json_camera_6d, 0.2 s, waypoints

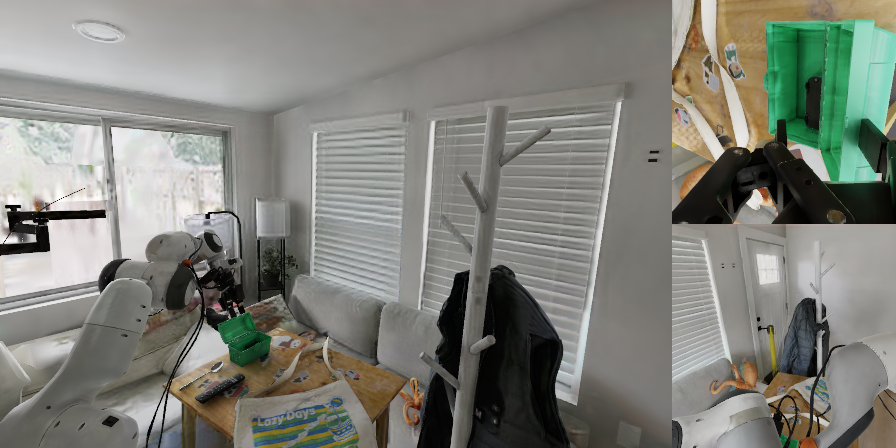R -366 337 1242, 44 86 -24, -67 50 55, 56. Camera 668, 3 -99 -15
{"arm": {"position": [-0.366, 0.337, 1.242], "rotation": [-0.589, 0.084, -0.803, -0.675, 0.496, 0.547], "gripper": 0.056}}

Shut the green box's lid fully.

{"arm": {"position": [-0.344, 0.333, 1.212], "rotation": [-0.581, 0.102, -0.808, -0.762, 0.282, 0.583], "gripper": 0.056}}
